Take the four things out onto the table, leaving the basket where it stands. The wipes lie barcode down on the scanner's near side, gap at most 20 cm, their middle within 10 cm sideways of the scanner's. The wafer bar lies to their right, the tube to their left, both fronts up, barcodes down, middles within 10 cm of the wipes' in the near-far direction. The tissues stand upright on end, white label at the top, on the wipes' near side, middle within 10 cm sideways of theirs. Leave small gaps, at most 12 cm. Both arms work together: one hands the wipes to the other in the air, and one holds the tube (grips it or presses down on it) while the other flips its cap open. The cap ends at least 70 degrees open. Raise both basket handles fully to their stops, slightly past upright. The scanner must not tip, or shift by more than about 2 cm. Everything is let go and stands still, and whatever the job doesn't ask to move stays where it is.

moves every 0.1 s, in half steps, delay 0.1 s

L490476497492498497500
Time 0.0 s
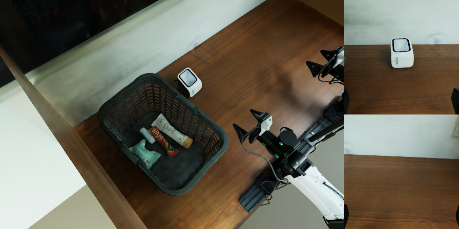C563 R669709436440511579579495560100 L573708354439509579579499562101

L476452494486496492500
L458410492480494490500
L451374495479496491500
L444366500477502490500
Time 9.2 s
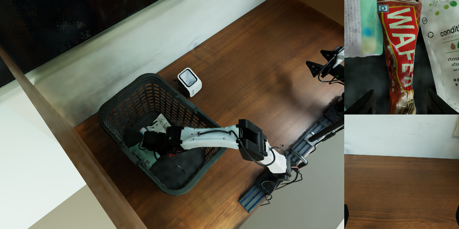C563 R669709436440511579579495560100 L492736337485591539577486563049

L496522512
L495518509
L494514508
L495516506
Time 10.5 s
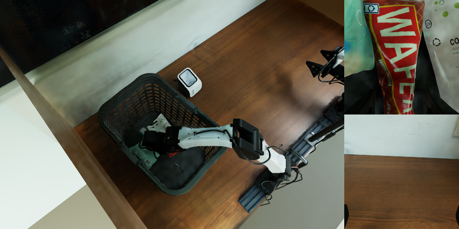C563 R669709436440511579579495560100 L491743340486591539577486562049

hold
hold
hold
L500502500498502499495
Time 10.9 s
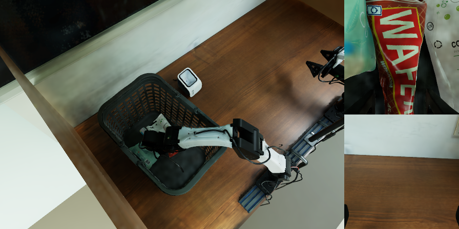C563 R669709436440511579579495560100 L491743340485591539576486563049

L501502498498502499495
L500500500500502500492
L502500501500502500492
L502500501501502498492
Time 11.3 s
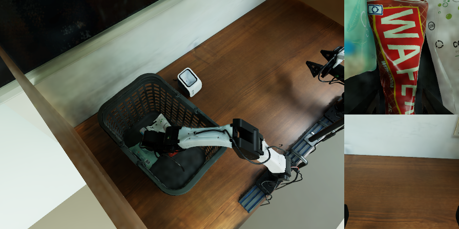C563 R669709436440511579579495560100 L491743340485591539576486563041

L502500501501502498492
L500498500500502500492
L499498502502500501492
L497496500502500501492
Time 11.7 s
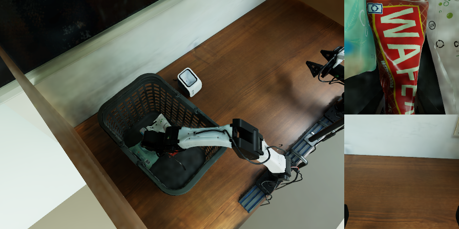C563 R669709436440511579579495560100 L491743340485591538576486563028

L500498500500500500492
L499496502500500500492
L497496500502500501495
L497496500502500501495
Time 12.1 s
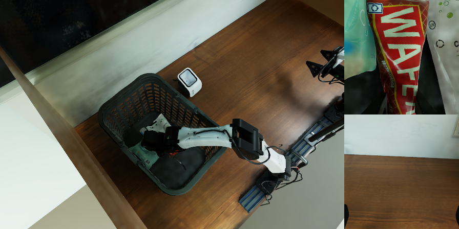C563 R669709436440511579579495560100 L491743340485591538576486563026

L499496502502500501506
hold
hold
hold
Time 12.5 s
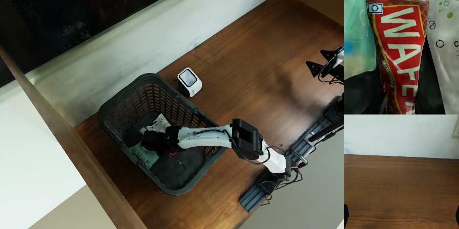C563 R669709436440511579579495560100 L491743340485591538576486563026

L502482494
L505466486
L508430476
L509396466499500507500
L510358465499500514500
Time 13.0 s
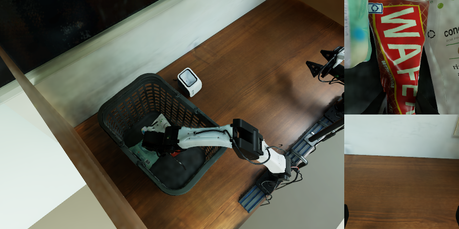C563 R669709436440511579579495560100 L494742339491592538575481563026

L505322471500498526500
L489346481501498531500
L497342488500498533500
L516348489498496526500
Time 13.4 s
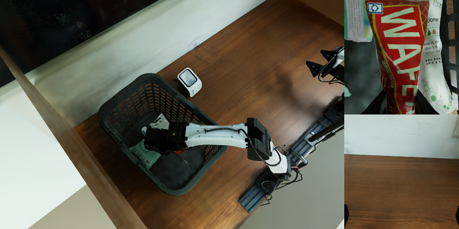C563 R669709436440511579579495560100 L497725336489592538576483563026

L531336493496494525500
L531318499497492530500
L520354498496492528500
L526362505496492528500
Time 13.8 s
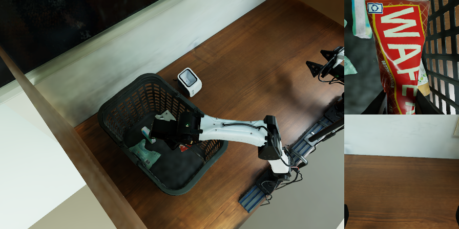C563 R669709436440511579579495560100 L503708335486592537576486563026

L541366506496490525500
L555360515496490525500
L561346519498490529500
L561362522498490529500
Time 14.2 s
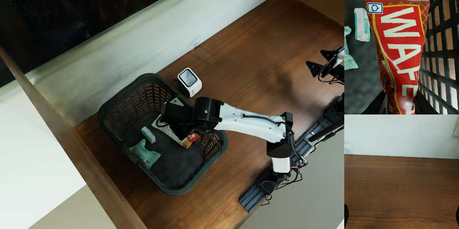C563 R669709436440511579579495560100 L508692338480591536576491564026

L558386520499488524500
L560418524497488518500
L562438528497488513500
L565454533497488510500
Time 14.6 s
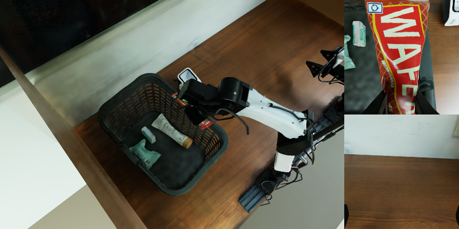C563 R669709436440511579579495560100 L519676346472589536577498564026

L571470532497488508500
L569490531496486505500
L561500532496486505500
L558508530498486503500
